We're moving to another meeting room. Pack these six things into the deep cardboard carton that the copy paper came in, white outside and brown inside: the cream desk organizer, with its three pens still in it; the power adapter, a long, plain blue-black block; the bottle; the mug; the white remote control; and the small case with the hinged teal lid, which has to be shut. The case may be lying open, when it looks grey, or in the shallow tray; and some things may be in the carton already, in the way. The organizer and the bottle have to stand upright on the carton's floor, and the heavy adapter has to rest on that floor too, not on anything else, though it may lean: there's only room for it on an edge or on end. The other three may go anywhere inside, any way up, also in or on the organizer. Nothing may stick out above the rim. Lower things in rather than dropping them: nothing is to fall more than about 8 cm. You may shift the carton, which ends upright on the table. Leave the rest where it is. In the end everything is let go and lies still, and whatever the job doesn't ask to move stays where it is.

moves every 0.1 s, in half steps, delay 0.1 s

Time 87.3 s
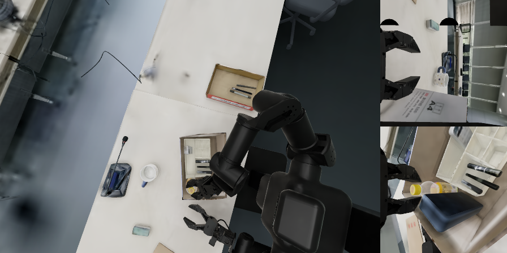C583 R502713197452582469553499415041e564618286 L495743161412529537538498592067e630714104

hold
R507488503 L493500497493506503500
R513476508 L487502493486512508500
R523454519 L470504484473522513500e443494426
R532442526 L461506480462530517500e425490411
R532438545501502504500 L446504474449540523500
R533442563504506503500 L439504468442546528500
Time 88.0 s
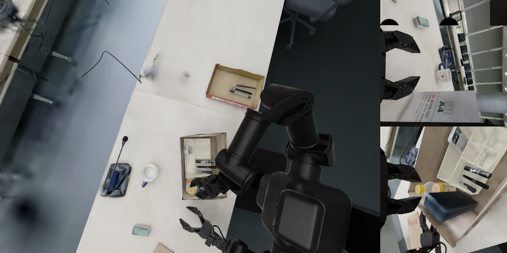C583 R508703202452582469553499415041e573615292 L488745158419531550557527577067e616711090

R533448594506510501500 L430502460436548529500
R531450616508512501500 L430504460434548526500
R531458630508516501500 L430498462434550526500
R528464631508516501500 L430498460434550526500
R528470631508516501500 L430498459432548524500
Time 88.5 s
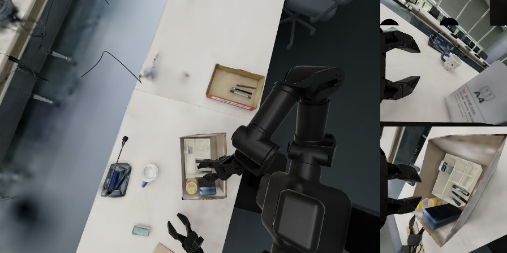C583 R517692230449584480544505411041e593616306 L472746150436546561567572515067e586698072

R526472631508516501500 L434500459432546524500
R528474633508518501500 L438496462432546524500
R524474635506518503500 L445498465437544519500
R514484578502510502500e538550527 L462496473459526513500
R512486576504512503500 L460498466455528514500
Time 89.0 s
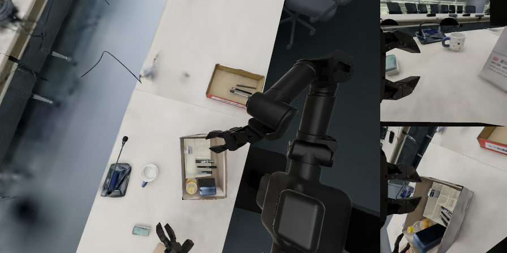C583 R523686261447584492532512406041e611627318 L459745141447567552548574453067e559681069

R522486602506514501500 L452498465440540517500
R519484607503514505500 L431482467435544522500
R516486588503512505500 L429474468435544522500
R511490563504508503500 L433480467436544517500
R506494542e507530507 L435486467436542515500
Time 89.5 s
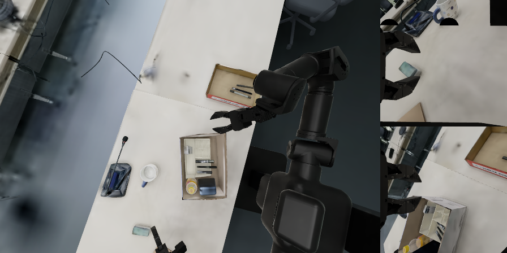C583 R528683282445583501524517404041e618638322 L446746131452584525509533406067e544687080

R504498521e499524506 L438494474447534510500
R501502506 L446502482456530508500
L461514491473518503500
L473520501490508500500
L488516500
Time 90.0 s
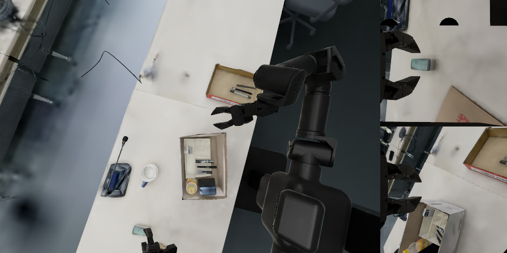C583 R529683285445583501523517404041e619641322 L434749126450586507487501401067e530685092

L498504500
hold
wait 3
L494510501
L489522504
L483534505
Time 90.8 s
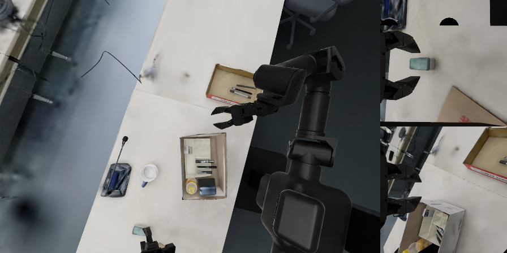C583 R529683285445583501523517404041e619641323 L433751126450587507487500401067e529686095

L479538506
L481534505
L485526503
L488520500
L487518502
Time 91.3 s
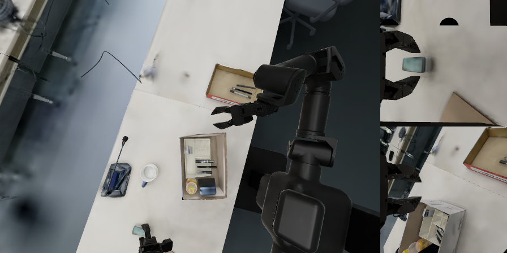C583 R529683285445583501523517404041e619641323 L429759127451587507487500401067e526687099

L492510500
L496504501
hold
hold
hold
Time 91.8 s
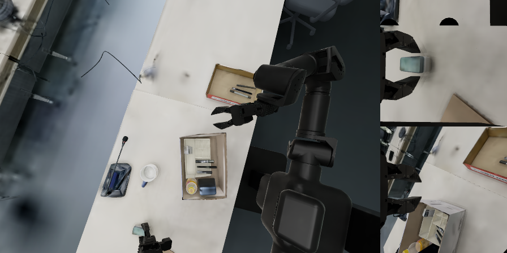C583 R529683285445583501523517404041e619641323 L428760127450587507487500401067e526687100

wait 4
L500500500498502500460
L500500500498502500460
L502500500500500500460
L502500498500500500460
L502500498500500500460
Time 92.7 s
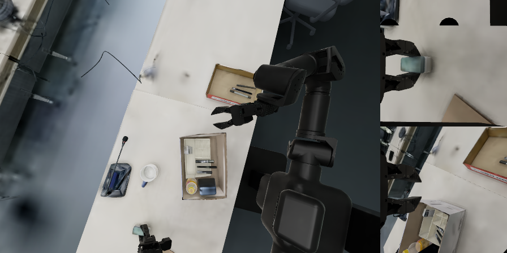C583 R529683285445583501523517404041e619641323 L428760127450587507486500401042e526687100

L502500500500500500460
L500486500
L500474498
L501444504
L504420511
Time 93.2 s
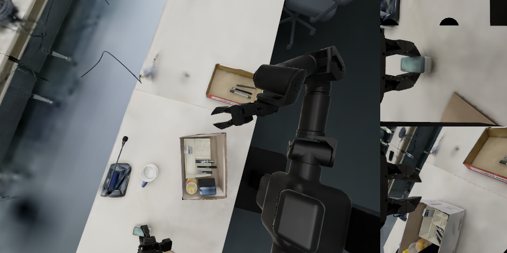C583 R529683285445583501523517404041e619641323 L429756127452587506487500401042e525686100

L520402534502500500490
L536398549502500498490
L550400568505502497490
L561404578503502496490
L566412582503502496490
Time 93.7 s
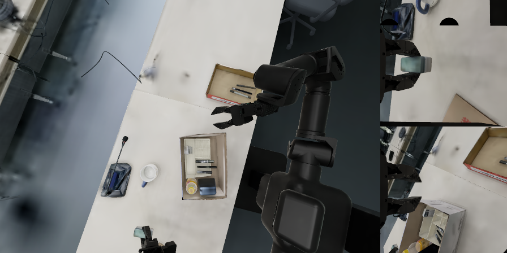C583 R529683285445583501523517404041e619641323 L440732140455589507487502401042e525683099

L572420585503502494490e497480493
L576426585501502494490e495472493
L576424583497500495490
L580426586499500496490
L583428591501502494490e483460513
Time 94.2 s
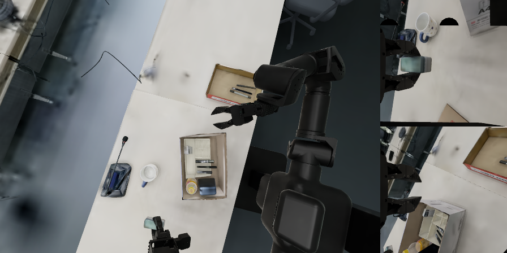C583 R529683285445583501523517404041e619641323 L460713161461592508489504401042e523678100

L585432591501502494490e480432507
L584432585497500495490
L588442586497498495490
L589448590497498495490
L593458593496498497490
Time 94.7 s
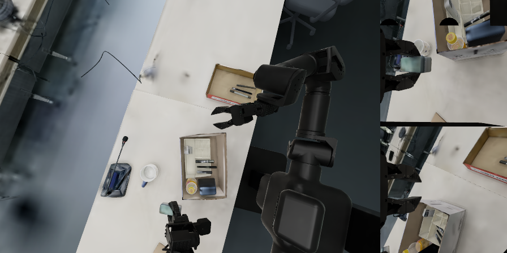C583 R529683285445583501523517404041e619641323 L483699185468594508491505401042e518664107

L595464593496498497490
L599482592497496495490
L597496591495494493490
L594526587494496491490
L587546581496494491490e492476588
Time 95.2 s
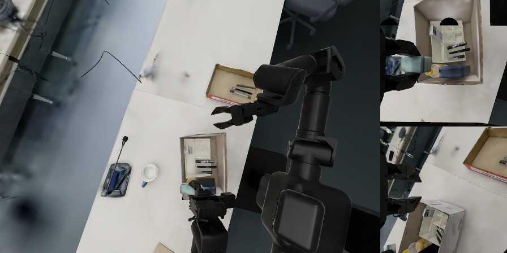C583 R529683285445583501523517404041e619641323 L507696209473596504496503400042e513653125

L579576568496492489490e496488577
L569590556494492489490
L552590536494494491490
L540584526496494491490e501508541
L521562510497496495490e502488521
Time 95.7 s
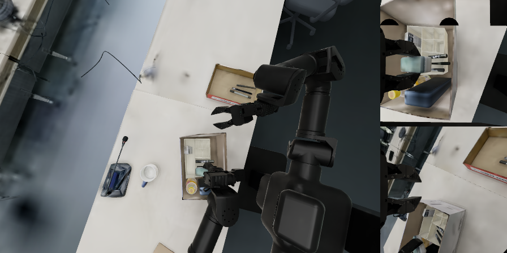C583 R529683285445583501523517404041e619641323 L523717223483599501503501400042e512654141

L504542501
L498518498
L502506498
hold
hold
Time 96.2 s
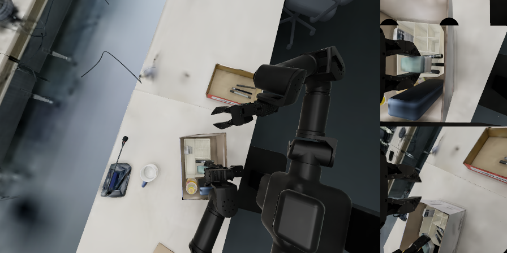C583 R529683285445583501523517404041e619641323 L523722223482598499504500400042e512654143

L500512500
L500526500500500498490
L500550498
L498564498498502498490e499510504
L501560496e501506506
L499544496
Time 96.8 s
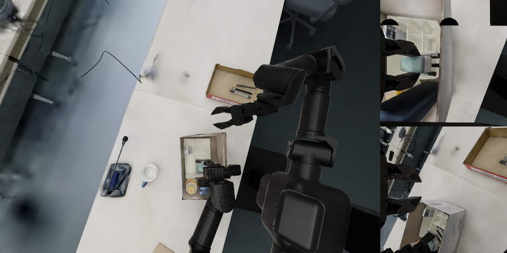C583 R529683285445583501523517404041e619641323 L524733223484599499502500400042e512656144

L498534500
L500532498
L500528500
L500526498
L500516498
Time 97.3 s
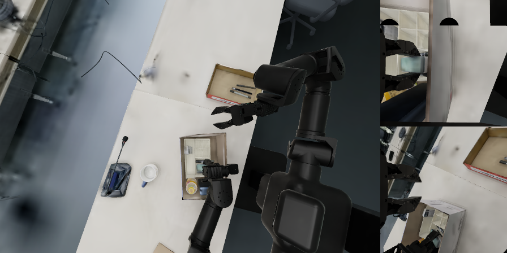C583 R529683285445583501523517404041e619641323 L523740223483599499502500400042e512659145

L500506500
hold
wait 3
L498500500500500500516
L500500500500500500516
L500500500500500500515
